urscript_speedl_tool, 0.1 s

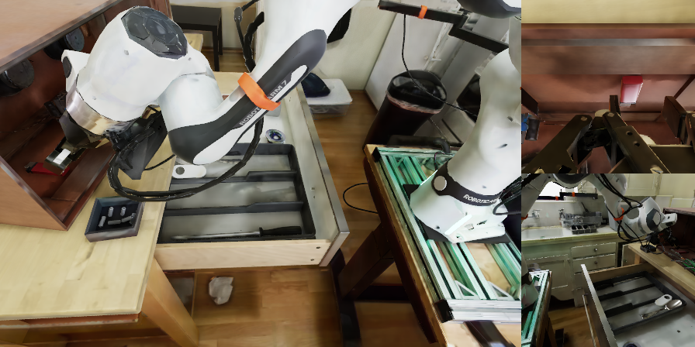R -349 356 339, -70 71 9, -13 0 -99, 48. Camera 414, 4 74 67, 100 -6 0

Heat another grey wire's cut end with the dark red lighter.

speedl(in_tool([0.000, 0.000, 0.000, 0.00, 0.00, 0.00]), a=5)
rq_move(116)
